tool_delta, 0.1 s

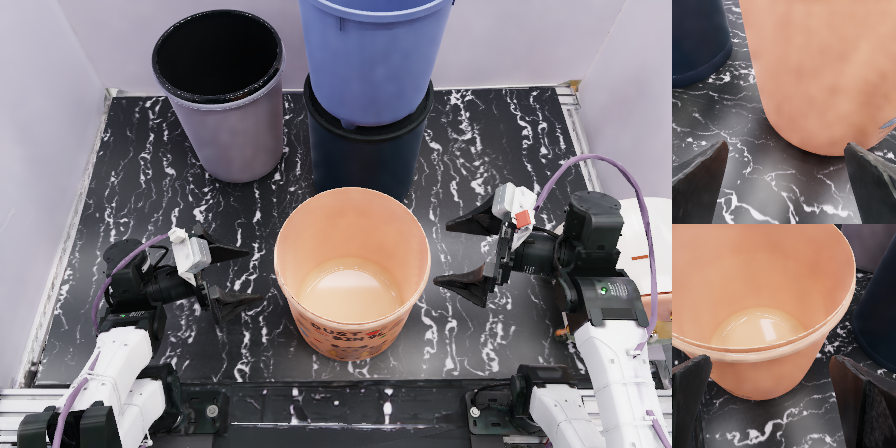R 164 690 362, -94 15 29, 29 -3 96, 86. L -152 813 384, 94 7 33, 33 -2 -94, 86. Camera 958, 0 86 51, 100 0 0

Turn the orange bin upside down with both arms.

R461485501512507502499 L483512505493500501500
